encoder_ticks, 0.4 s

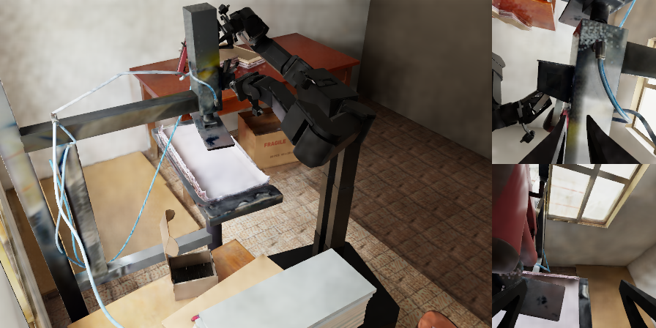R joints -131 72 80 -132 -80 -44 82, 345 -303 764, 92 0 -39, 11 -96 26, 99. L joints 110 -40 -82 125 -57 -19 21, 338 -37 689, 28 -92 -28, 93 34 -17, 21. Camera 784 1314 1330, -28 -78 -56, -94 34 0
557,2864,2958,548,1142,1552,2979,99,3305,1598,1113,3469,1399,1832,2287,21

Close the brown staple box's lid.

557,2864,2958,548,1142,1552,2979,99,3250,1556,1056,3325,1429,1890,2414,8
